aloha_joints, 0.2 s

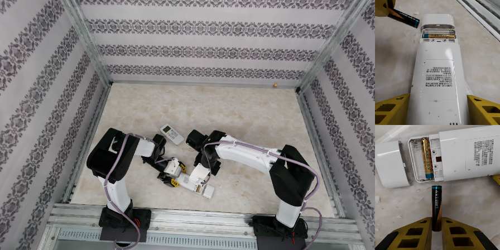R joints 54 110 79 -58 -7 -97, 194 -9 61, -9 8 -99, 49 87 3, 9. L joints -20 107 41 -29 58 97, 173 95 12, -33 -78 -54, -92 39 1, 53. Camera -88 45 872, 53 3 -85, 5 -100 -1
[-0.347, 1.868, 0.710, -0.511, 1.012, 1.692, 0.57, 0.942, 1.913, 1.375, -1.021, -0.121, -1.692, 0.10]

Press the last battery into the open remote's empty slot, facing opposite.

[-0.340, 1.863, 0.700, -0.494, 0.995, 1.670, 0.41, 0.977, 1.917, 1.367, -1.074, -0.185, -1.751, 0.00]
